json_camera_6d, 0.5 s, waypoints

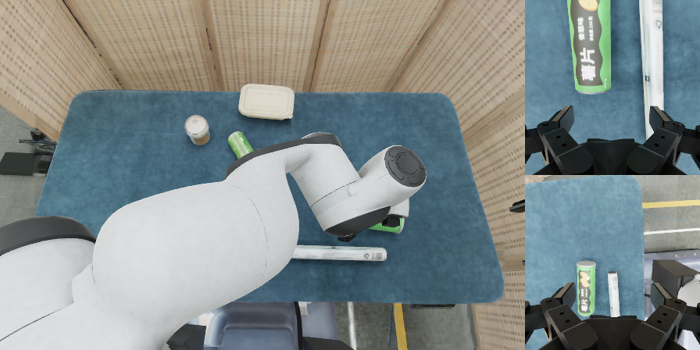R 447 103 483, -3 38 92, -10 92 -38, 85. L 197 102 725, -5 36 93, -15 92 -36, 85. Camera 854, 0 -37 -93
{"right": {"position": [0.447, 0.103, 0.483], "rotation": [0.995, 0.104, -0.012, -0.100, 0.918, -0.384], "gripper": 0.085}, "left": {"position": [0.197, 0.102, 0.725], "rotation": [0.987, 0.158, -0.008, -0.151, 0.921, -0.359], "gripper": 0.085}}

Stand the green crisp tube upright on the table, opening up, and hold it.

{"right": {"position": [0.446, 0.104, 0.482], "rotation": [0.994, 0.105, -0.011, -0.101, 0.919, -0.380], "gripper": 0.085}, "left": {"position": [0.308, 0.104, 0.782], "rotation": [0.984, 0.173, 0.036, -0.148, 0.919, -0.365], "gripper": 0.085}}
